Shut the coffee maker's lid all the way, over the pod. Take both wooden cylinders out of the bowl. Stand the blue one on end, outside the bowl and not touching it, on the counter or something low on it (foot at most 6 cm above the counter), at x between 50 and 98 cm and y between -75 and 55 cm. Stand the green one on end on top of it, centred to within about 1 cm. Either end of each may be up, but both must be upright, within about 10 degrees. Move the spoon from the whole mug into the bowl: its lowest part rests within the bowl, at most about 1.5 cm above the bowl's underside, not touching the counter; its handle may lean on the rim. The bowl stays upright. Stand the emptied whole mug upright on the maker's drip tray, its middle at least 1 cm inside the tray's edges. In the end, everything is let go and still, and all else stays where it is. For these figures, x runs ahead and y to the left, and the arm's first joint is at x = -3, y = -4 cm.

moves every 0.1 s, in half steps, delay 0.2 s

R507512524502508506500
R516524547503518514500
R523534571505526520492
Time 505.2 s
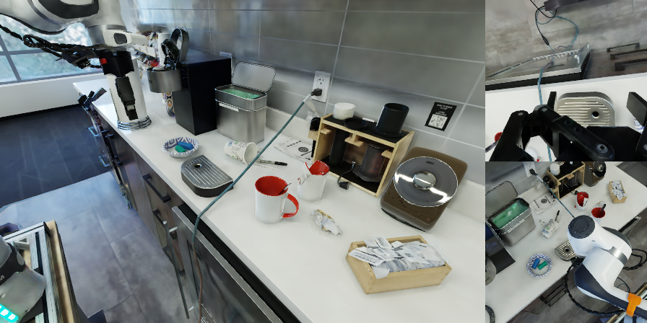C531 R428563403512597481454523586087e349482321

R532538588507530524492
R540538596507532526490
R542538600509532526500
R540538600509532526493
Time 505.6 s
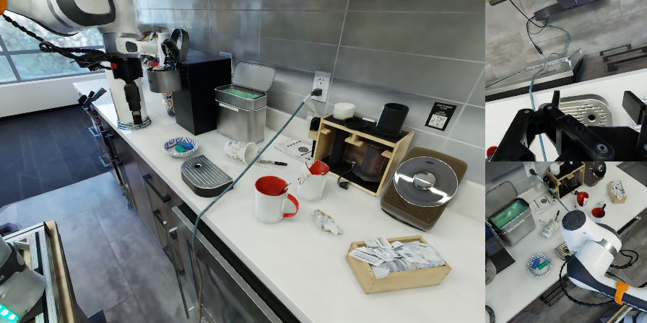C531 R429567408505598481460519590079e354481326

R538536600507532524500
R536534600507532524492
R534534600507532524500
R534534598507534526493
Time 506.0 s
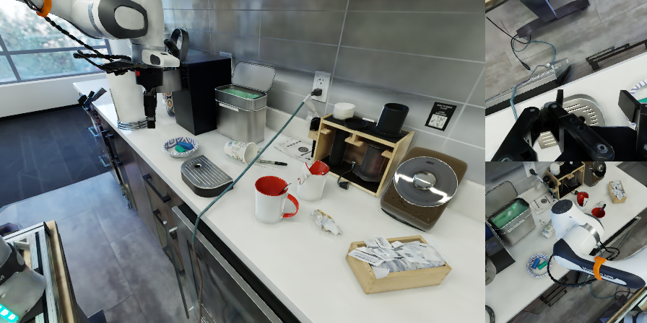C531 R433574420490598485471512595071e369481336

R534536596507534526500
R534536594507534526493
R534538594507532526500
R534538594507532526493
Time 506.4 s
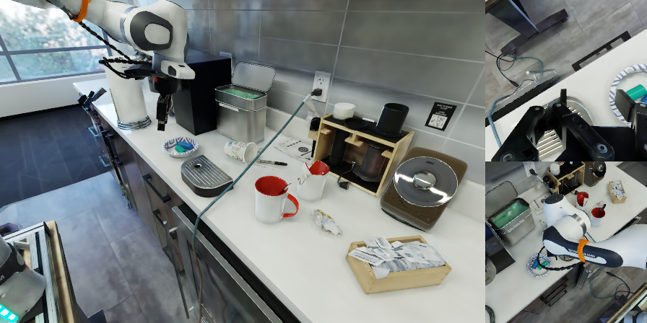C531 R437581433476597491487506599063e383485346

R532538594507532526500
R532540594507534526492
R532540594507534526500
R532542594507534526493
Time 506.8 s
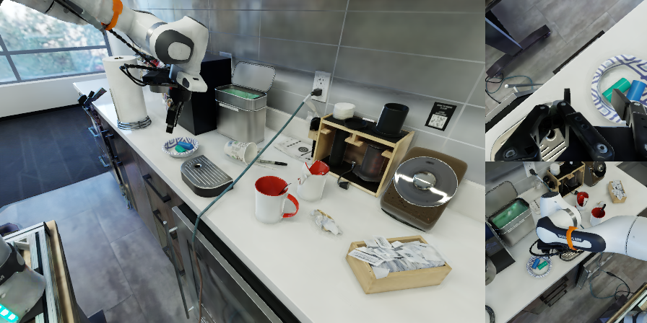C531 R440588445464593499501502600055e394491354

R532544592507532524500
R530548591507532524493
R530550589507534524500
R525534569505526518500
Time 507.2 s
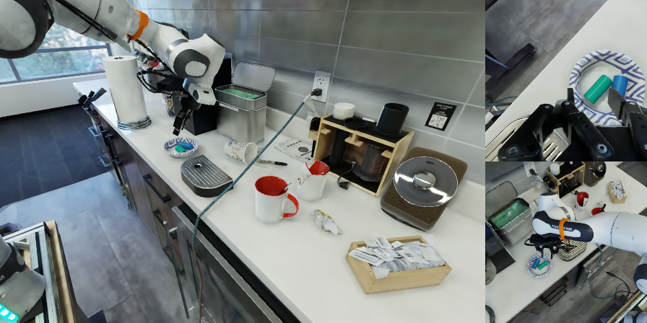C531 R442594454454589506514500599048e403498360

R521534561505524516500
R518528555505522516500
R514526553505522514500
R512518543505516512500
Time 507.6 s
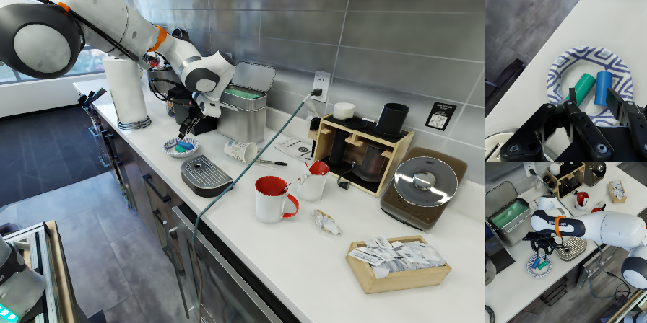C531 R444603464446583515528500596043e410506365

R508518534504514510494
R507516530504512508494
R505514526504512506495
R505512524502512506500
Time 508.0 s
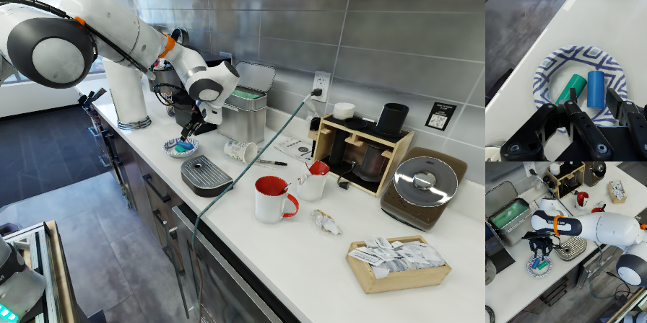C531 R445608468443580520534500594040e413510367

R503510524502510506500
R501510522502510506500
R501510522504510506500
R501510522504510506500
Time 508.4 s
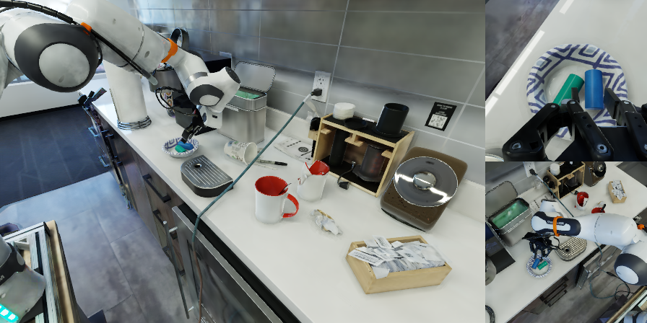C531 R445611470442579522537500593037e414512367

R501504518502508504500
R501500514502506504500
R503494514502506502500
R503492514502506502500
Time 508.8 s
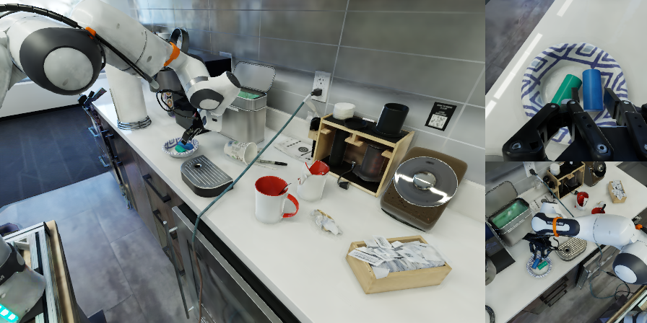C531 R444613471441577524538500592037e415513368

R503492514
R503492512
R504494510
R504496506
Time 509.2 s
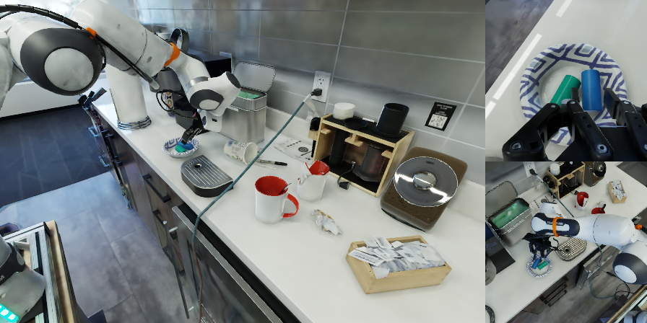C531 R444613471441577525539500592037e415513368

R504498504
R502498504
R502500502
hold
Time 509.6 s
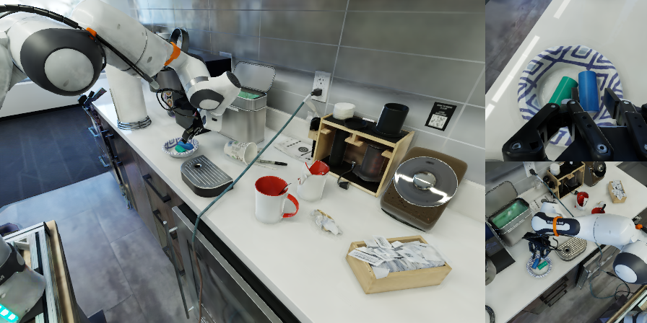C531 R444612472441577526541500591037e415513368

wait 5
R492508502
R488516505
R482526507
R480536509500498500500
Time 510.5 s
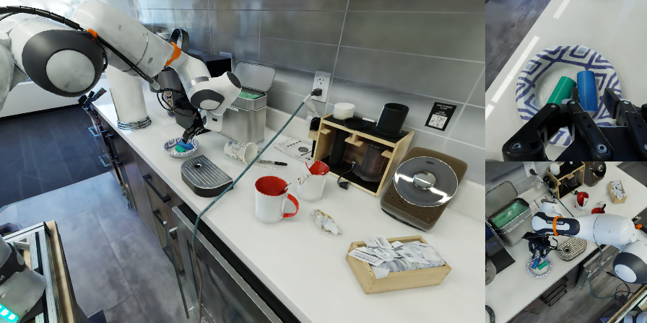C531 R445612473441576526541500591037e415514368

R482540507
R482542505
R486536503
R488530501500496496500
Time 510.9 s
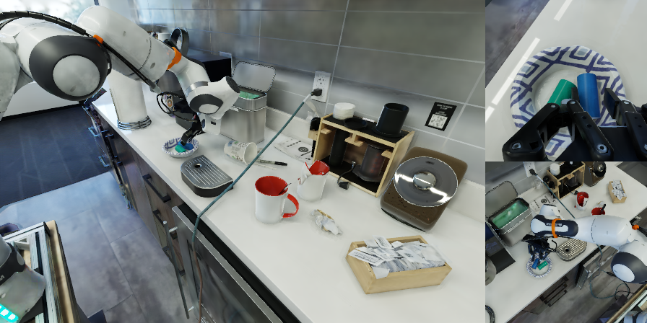C531 R443616474440576526541501591037e416515369

R490520500500496496500
R492514498500496496500
R494510498500496494500
R496508498500496494500
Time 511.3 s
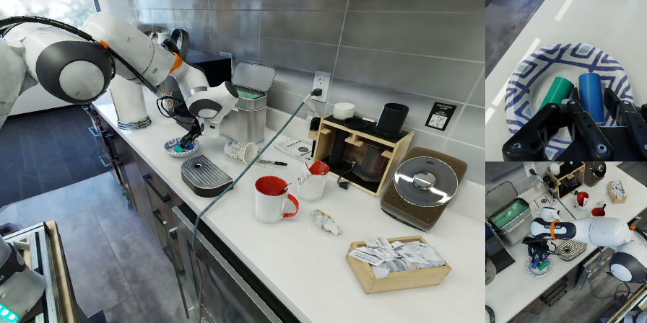C531 R441620475440575526541502591037e417517370

R496508496500496494500
R496508496500496494500
R498508494500496496462
R498508492500496496462
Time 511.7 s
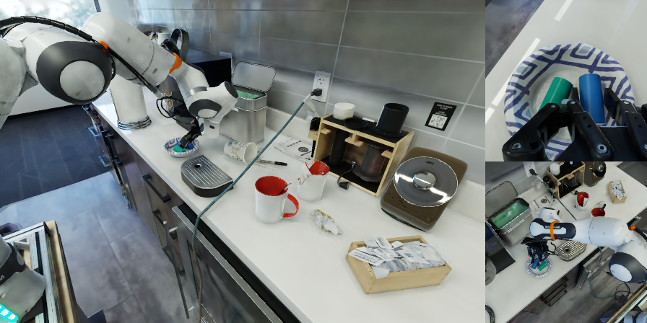C531 R441620475440576526541501591037e417517370

R500506490500498496465
R502504490498498498471
R502504490498500498471
R500504490498500498471
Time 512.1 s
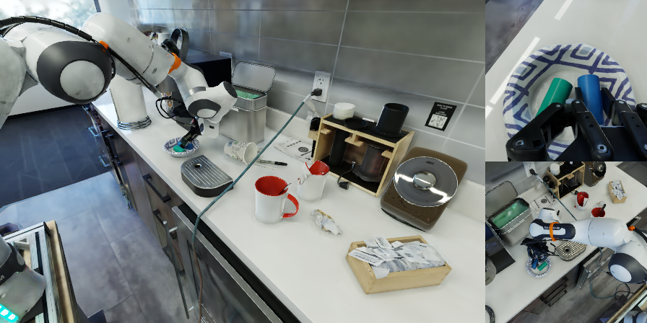C531 R440620476440576526540500592028e416517371

R500504490
R500504490
R500504490
R500504494
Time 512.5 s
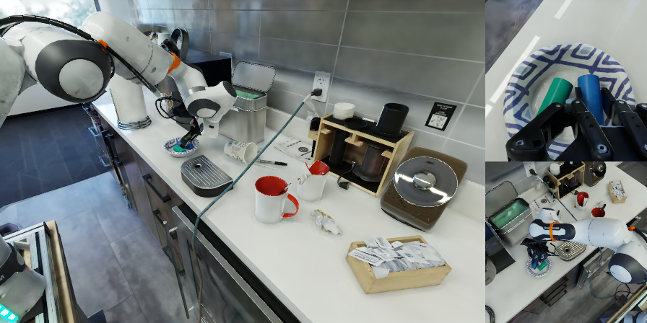C531 R440620475441576526539500592028e416517371

R500490496
R498476498
R498458498
R498440500
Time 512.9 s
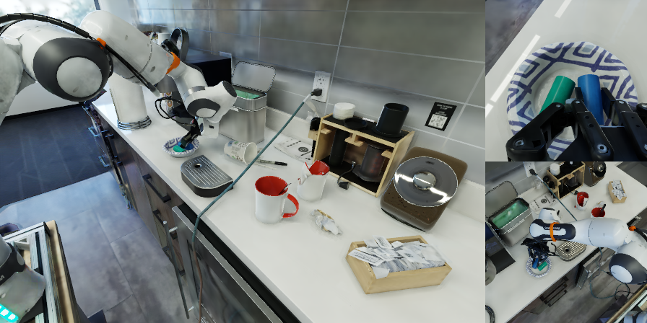C531 R441620474441577525540500592028e416516370

R496424504
R492414504
R490428502
R488446501498500506490
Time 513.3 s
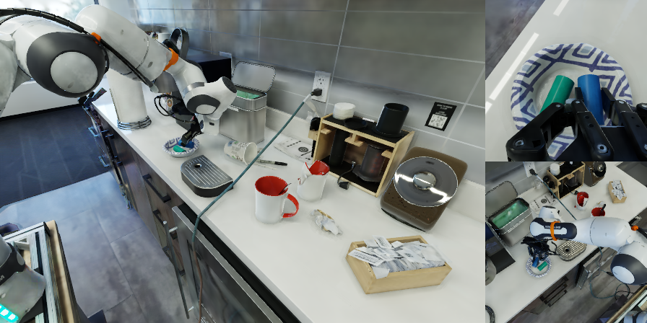C531 R442617474442578526540499592028e415514370

R488462501496500508490
R486472501496500508490
R488474501496500508490
R490474504498502508490
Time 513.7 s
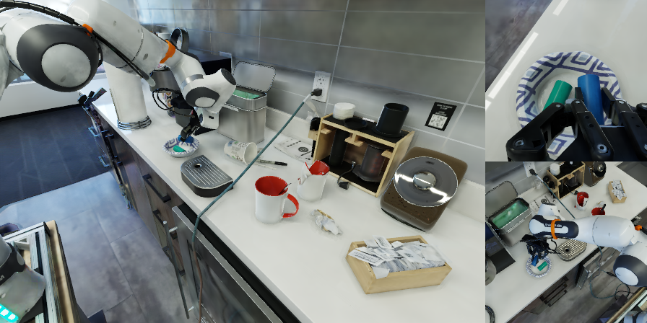C531 R442612474443578526539498592028e413512368

R492476506498502506490
R496478508
R500484508
R502490508
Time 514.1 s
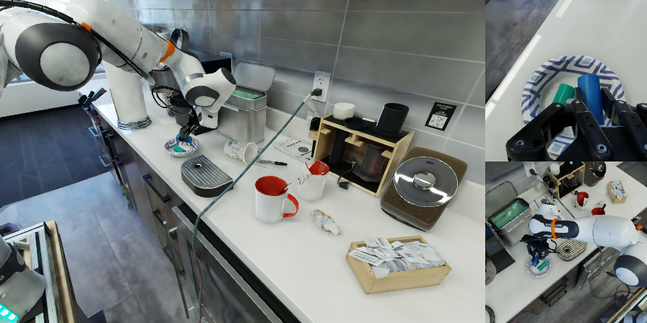C531 R441611473442577525539500592028e413511368

R502498506
R502502504
R502504502
R502506502
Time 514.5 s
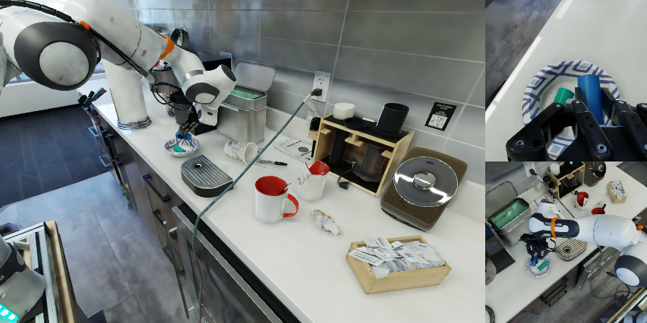C531 R440608474441577525540501592028e413511368

R500506502
R500506502
R500506504
R500504504
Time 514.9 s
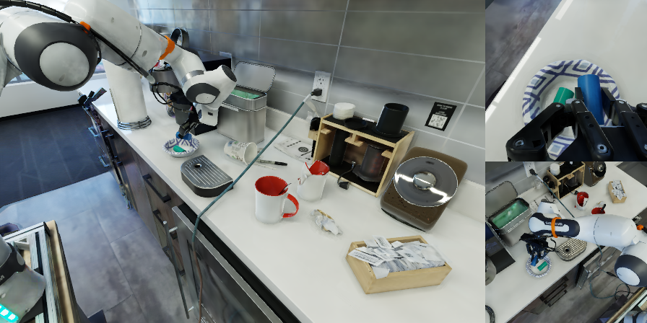C531 R440608474441577525540501592028e413511368

R502500504
R502500502
R502498502
hold
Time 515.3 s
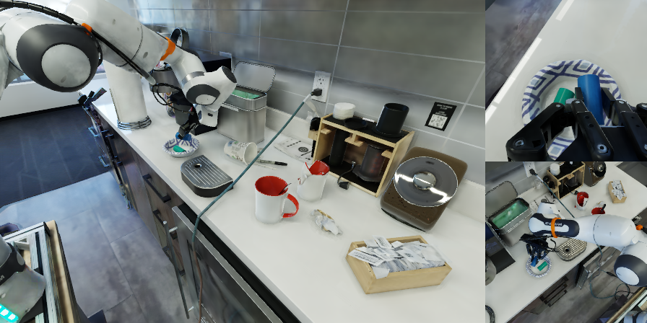C531 R440609474441576525540501592028e413511368

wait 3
R503476486501494488490
R503454472501490476490
R504436448502486466490
R503426428500484458490
R500430410500484454490
R499438396498484452490
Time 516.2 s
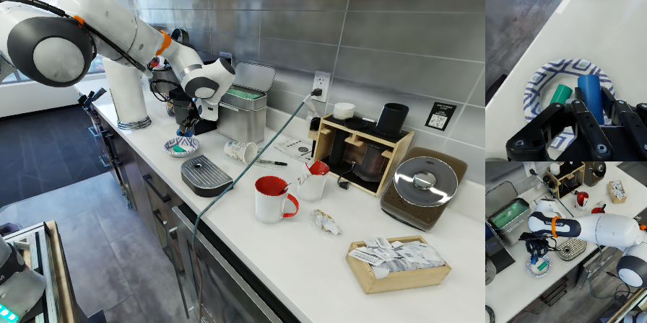C531 R442603473445580524536497593028e411508366

R501448386498484452490
R505456380498484452490
R510460376500484452490
R514464376500484452490
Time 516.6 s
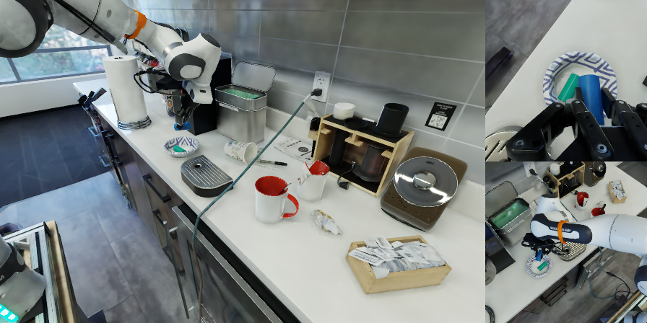C531 R443594465458589521528491596028e402498360

R520466375500484452490
R524470375500482452490
R534474377502482452490
R539480380502482452490
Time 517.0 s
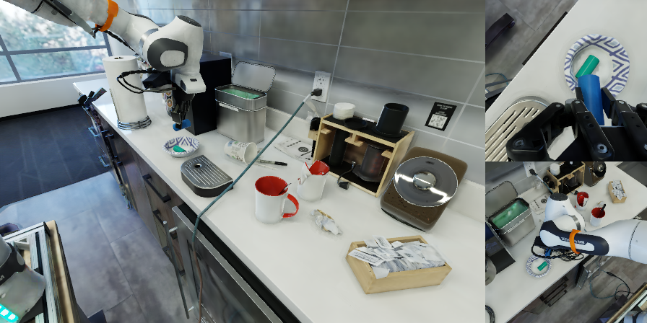C531 R446587451478596518516486598028e389488350

R549490386502482454490
R555498392500482454490
R564510405500482454490
R570518415500482454490
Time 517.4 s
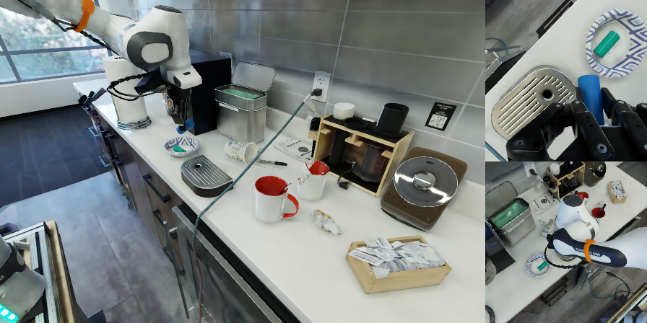C531 R454583438497598518505482598028e379483342

R573528427500482454490
R575534437500482456490
R576540449500480456490
R576544459500480456490
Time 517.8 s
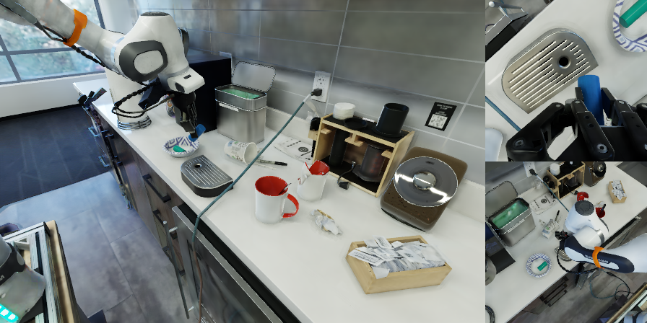C531 R465586430516597518494482598028e376482339

R577550471502480456490
R577556479502480458490
R575560487502482460490
R568556493504484464490
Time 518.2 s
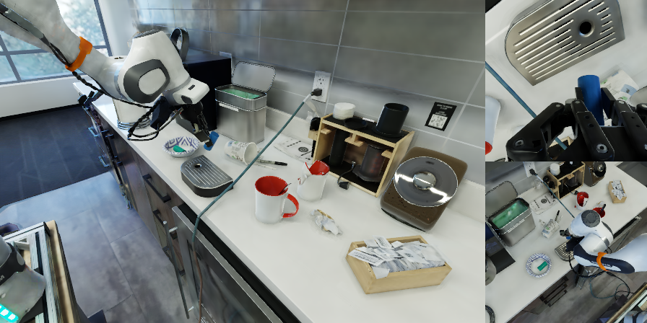C531 R478591425536591520481486597028e379483339

R546546498505488474490
R542538506505488478490
R536528512505490482490
R537524520505490480490
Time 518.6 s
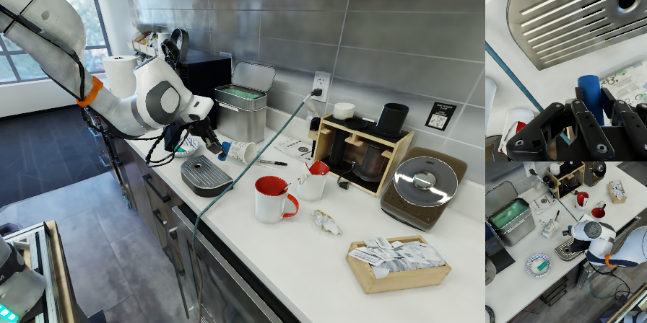C531 R487599423549584522473490596028e388485341

R531526519505490482490
R529530523507488480490
R527532523507488484490
R529538523507486482490
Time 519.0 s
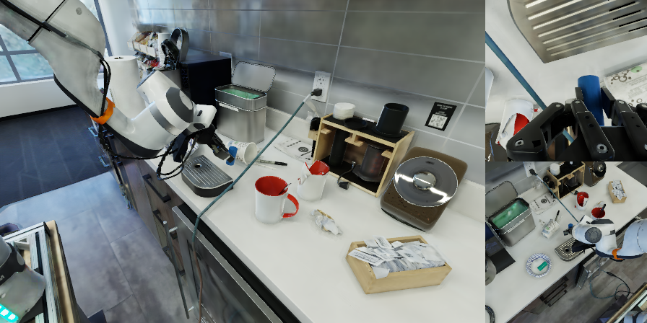C531 R494603422557579524469494595028e395488344

R521532523505488488490
R515528521504490492490
R513532521502490490490
R513534519503488488490
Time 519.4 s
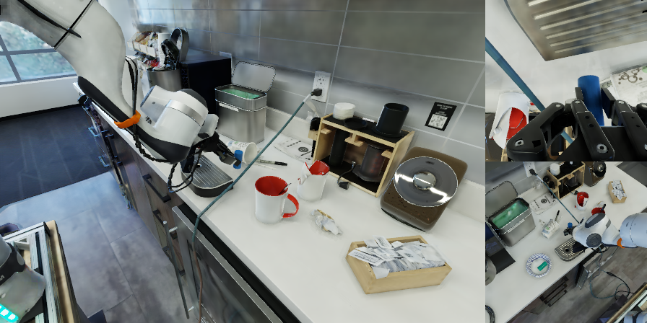C531 R499607423564572527464496593028e400492348

R509534514503490488490
R508536508502490490490
R502534504500492492490
R496530502500492496490
